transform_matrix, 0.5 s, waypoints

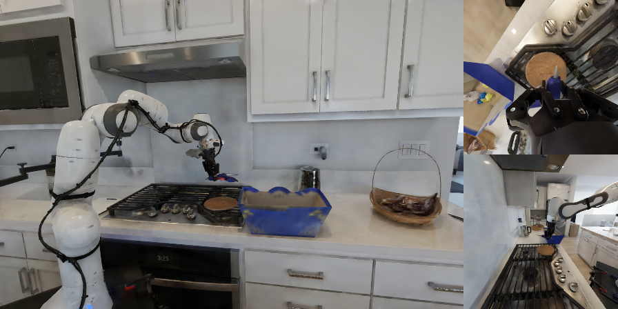R 604 216 197, 13 -3 -99, -2 100 -3, 36. Camera 51 -812 519, 54 82 -17, 83 -55 -3
matrix: -0.992 -0.020 0.127 0.604 -0.024 0.999 -0.029 0.216 -0.126 -0.032 -0.992 0.197; gripper: 0.036

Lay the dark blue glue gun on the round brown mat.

matrix: -0.989 -0.040 0.142 0.593 -0.045 0.998 -0.034 0.233 -0.140 -0.041 -0.989 0.103; gripper: 0.000
